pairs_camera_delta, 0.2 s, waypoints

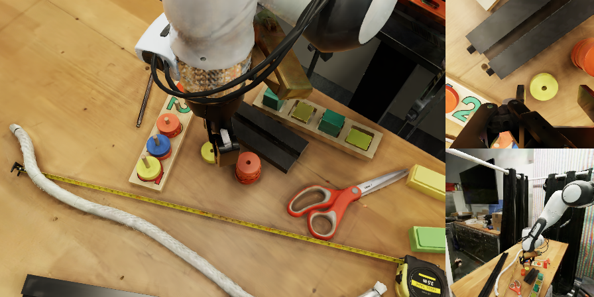R -10 -12 580, 1 47 88, 29 84 -45, 56. Camera 555, 0 -46 -89

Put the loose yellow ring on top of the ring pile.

position x=-8 y=+2 z=+1 rotation rx=+0.6 ry=-1.3 rz=-0.2 grip=+1
